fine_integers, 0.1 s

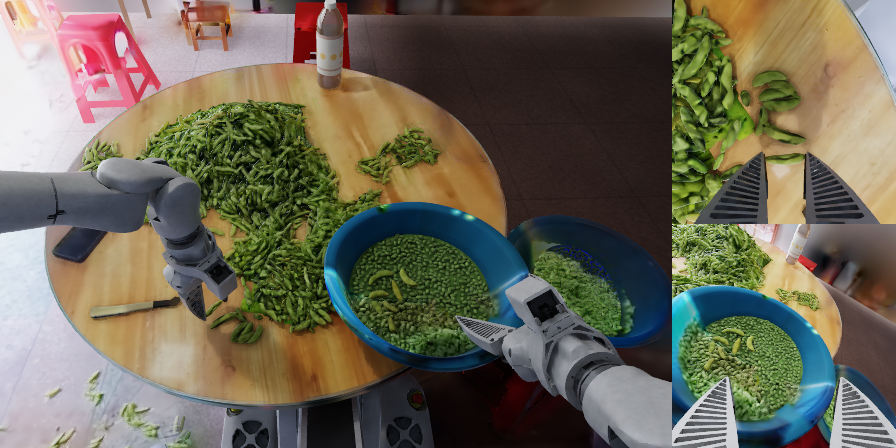R 363 -259 231, 76 2 -65, 34 -86 37, 119. L 471 238 39, 0 0 -100, -75 66 0, 45. Camera 37 20 825, 63 -4 -77, -3 -100 3
36273,-25905,23096,25939,7155,11953,11852,47095,23816,3881,-13001,28553,36,4493

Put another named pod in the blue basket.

36273,-25905,23096,25939,7155,11953,11858,46884,23613,4090,-13032,28619,2,4339
